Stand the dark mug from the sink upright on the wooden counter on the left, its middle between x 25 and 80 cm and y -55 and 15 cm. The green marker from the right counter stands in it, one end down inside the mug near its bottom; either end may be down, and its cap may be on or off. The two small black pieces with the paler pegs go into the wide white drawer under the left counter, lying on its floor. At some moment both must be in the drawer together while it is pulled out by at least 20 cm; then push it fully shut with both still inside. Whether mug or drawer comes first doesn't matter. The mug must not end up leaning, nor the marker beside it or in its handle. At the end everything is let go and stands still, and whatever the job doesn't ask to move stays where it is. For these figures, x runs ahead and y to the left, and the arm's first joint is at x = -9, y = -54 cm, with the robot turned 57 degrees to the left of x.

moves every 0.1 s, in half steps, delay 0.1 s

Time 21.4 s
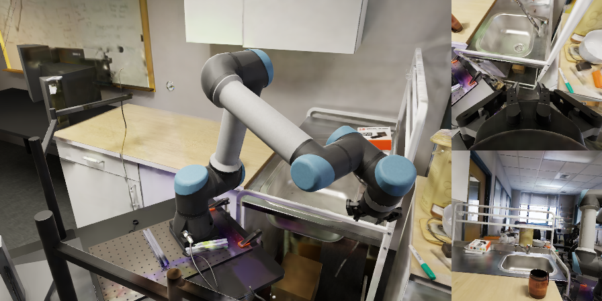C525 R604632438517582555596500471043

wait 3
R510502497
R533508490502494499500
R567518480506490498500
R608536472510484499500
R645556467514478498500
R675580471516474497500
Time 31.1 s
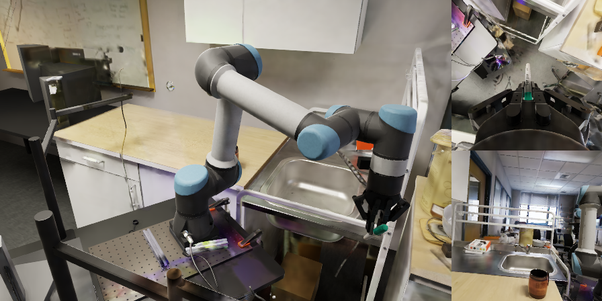C525 R598622414499600491599500488014

R505500509
R515500531500494500490
R528500565498488501490
R543498610498478501490
R556498661496470501490
R562498709494460502490
R562498755492452500490
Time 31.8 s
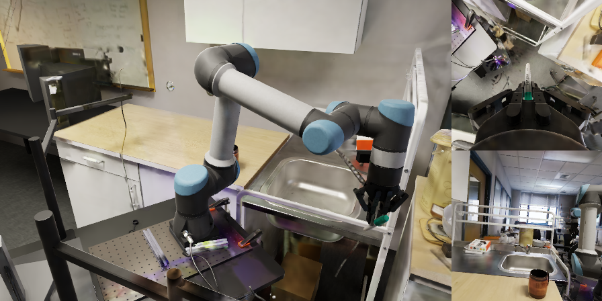C525 R602621425499600490600500496014

R546500710494460500490
R536500740494456500490
R523500771494450500490
R512502722494460500490
R496502760494452500490
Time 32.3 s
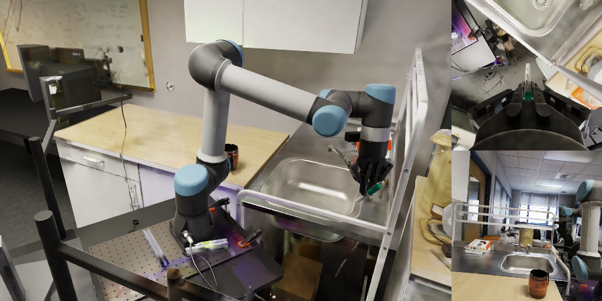C525 R610621460502599487598501519014

R472502792491444498490
R473502738493454498490
R447502770493446496490
R453502700493460498490
R426504735493452496490
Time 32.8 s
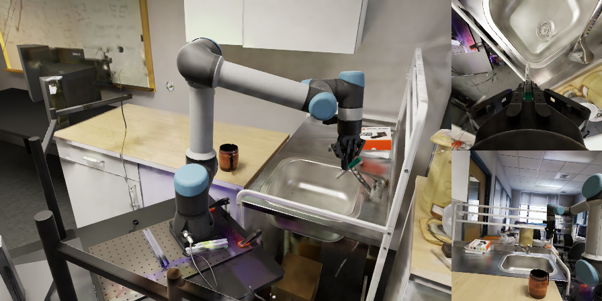C525 R607621498506599484590501543014

R392504766493442496490
R405504718494452495490
R372506741494444495490
R400506674494458495490
R366506694494450495490
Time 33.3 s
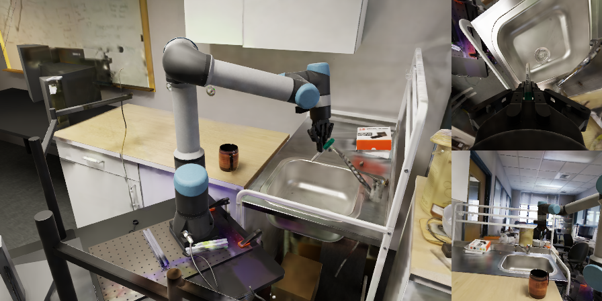C525 R594621533513598483577501564014

R332508707494444493490
R358506668496454495490
R327508675496448493490
R306508669496444493490
R342508629496454493490
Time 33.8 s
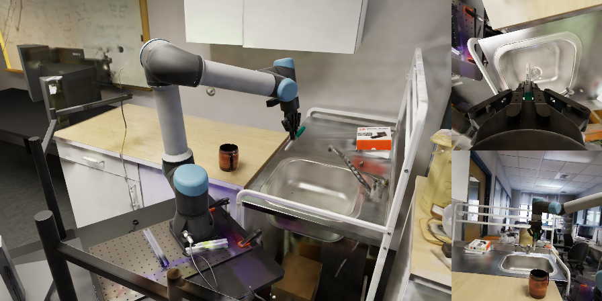C525 R573622560520597485558501582014

R321510627496450493490
R311510615498450492490
R299510608498448492490
R295512595498448492490
R306510577500452492490
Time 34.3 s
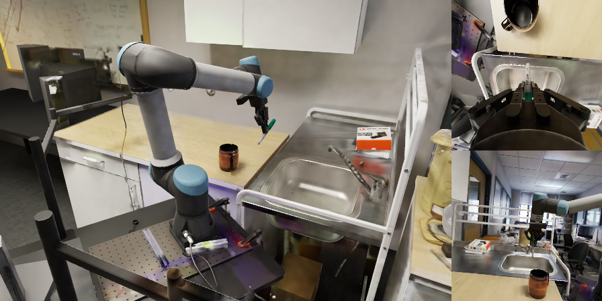C525 R546623580527596489535501594014

R327510558500456494490
R360510542500464494490
R397508527499474496490
R434506516499484498490
R461504510499490498490
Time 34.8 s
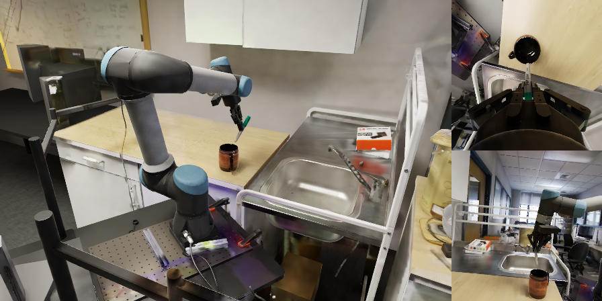C525 R522624589532595495515500599014

R478504504
R488504502
R494502500
R496502501
R496502501
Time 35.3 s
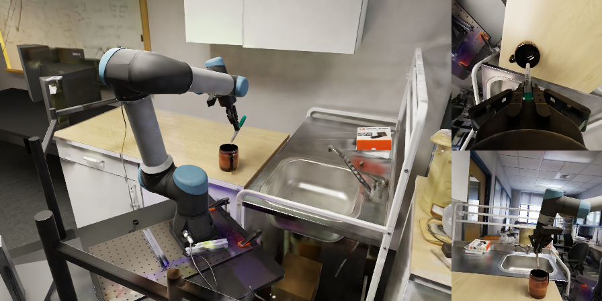C525 R519624589533594496512500599014

hold
hold
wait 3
R498512501
R496524501
R494536500
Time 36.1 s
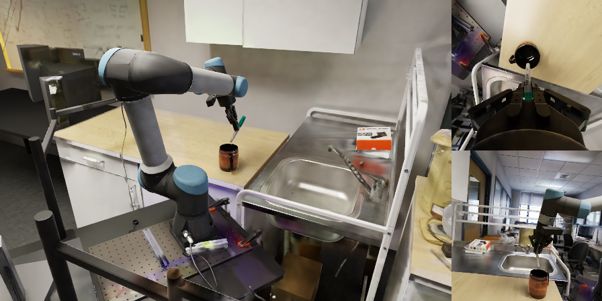C525 R518625589533594496511500599014

R492542500
R490546501
R490546501
R490546501
R490546501
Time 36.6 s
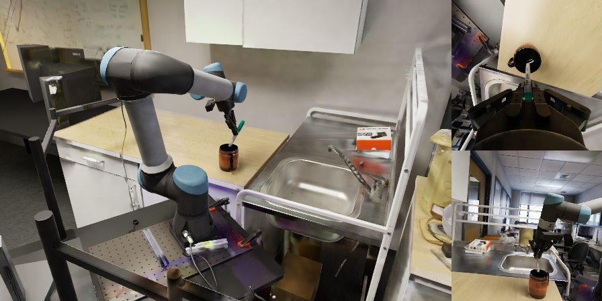C525 R517630590533594496511500599014

R488548502
R488548502
R488550502
R490546501
R490546501
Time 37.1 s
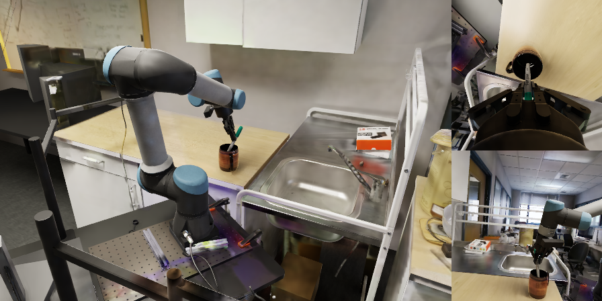C525 R515637590533594496511500599014

R490546501
R490548501
R488550502
R488550502
R488546502
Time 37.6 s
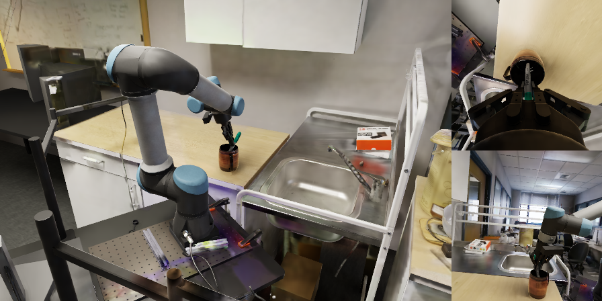C525 R514644590533594496511500599014

R490542501
R490538501
R494528500
R496520499
R498512499501500502514
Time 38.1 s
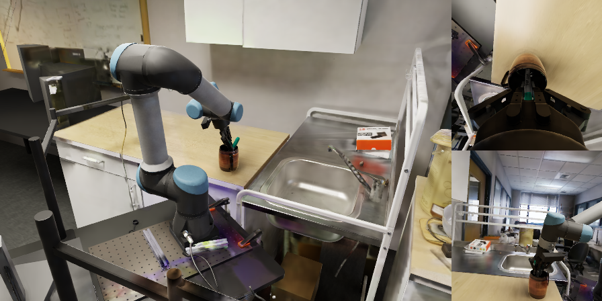C525 R512650590533594496511500599014

R500506500501500502512
R500504500501500502512
R500502500500500500512
R500502500500500500509
hold
